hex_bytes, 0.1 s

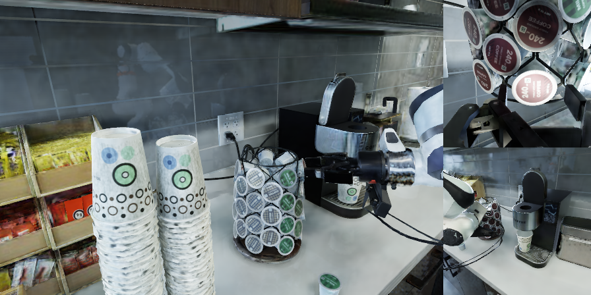R 209 265 615, -93 10 34, -34 0 -94, 67. Camera 514, -1 32 95, 100 4 0

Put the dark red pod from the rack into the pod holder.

8008008008008008003E3
